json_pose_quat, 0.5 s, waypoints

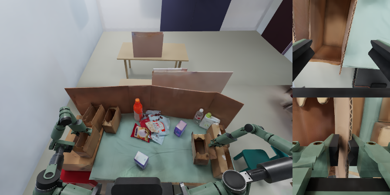R 352 -551 187, 5 38 -93, -10 -92 -38, 12. L 414 457 270, 1 0 -100, 4 -100 1, 75. Camera -77 -31 1254, 67 0 -75, -1 -100 -1
{"right": {"position": [0.352, -0.551, 0.187], "rotation": [0.193, -0.980, 0.054, -0.013], "gripper": 0.012}, "left": {"position": [0.414, 0.457, 0.270], "rotation": [0.002, 1.000, 0.018, 0.007], "gripper": 0.075}}

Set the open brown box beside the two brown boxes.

{"right": {"position": [0.350, -0.568, 0.189], "rotation": [0.169, -0.984, 0.057, -0.007], "gripper": 0.037}, "left": {"position": [0.412, 0.455, 0.269]}}
